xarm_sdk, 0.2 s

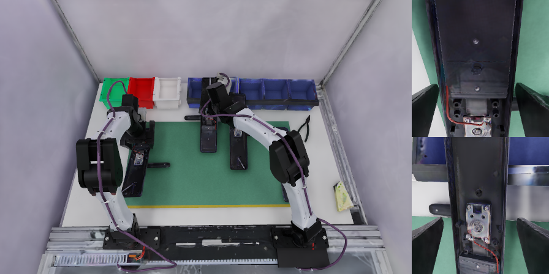R 518 8 111, 77 16 -62, 3 -98 -22, 84. L 363 309 49, 18 -3 -98, 2 -100 4, 84. Camera -104 50 972, 48 -1 -88, -1 -100 1
right.set_servo_cartesian([518.0, 8.0, 111.4, -160.5, -49.1, -13.4])
right.set_gripper_position(839)
left.set_servo_cartesian([362.5, 308.6, 48.9, 177.7, -10.2, 1.6])
left.set_gripper_position(847)

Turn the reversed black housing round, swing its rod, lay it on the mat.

right.set_servo_cartesian([500.2, 11.6, 109.1, -161.0, -50.2, -13.0])
right.set_gripper_position(848)
left.set_servo_cartesian([343.7, 308.5, 63.3, 177.3, -5.1, 1.6])
left.set_gripper_position(850)
